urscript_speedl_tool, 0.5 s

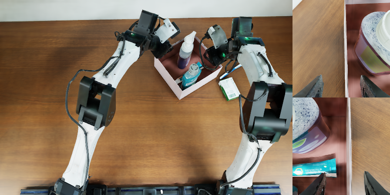R 244 824 517, -30 84 45, 84 1 54, 40. L 78 821 557, 59 71 38, 54 0 -84, 40. Camera 920, -1 93 37, 100 1 0

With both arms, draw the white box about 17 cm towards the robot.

speedl(in_tool([-0.009, -0.001, 0.023, 0.00, 0.00, 0.00]), a=5) # right
rq_move(152) # right
speedl(in_tool([-0.013, 0.001, 0.021, 0.00, 0.00, 0.00]), a=5) # left
rq_move(152) # left
